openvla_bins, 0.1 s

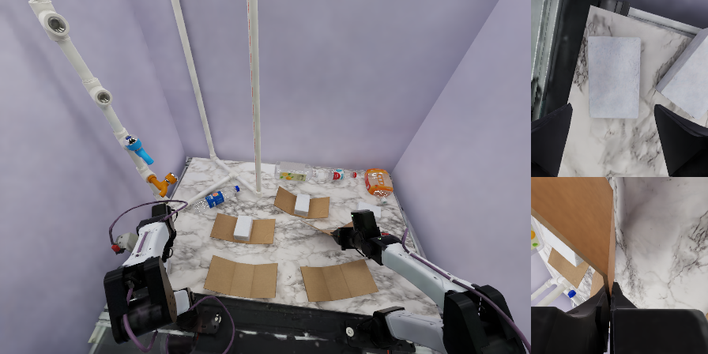R 270 222 839, -5 11 99, 1 99 -11, 3. L -389 302 769, -61 62 49, -18 -71 68, 86. Camera 851, 2 -69 -73

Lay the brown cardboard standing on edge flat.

128 130 130 128 128 127 0 128 128 128 128 128 128 247
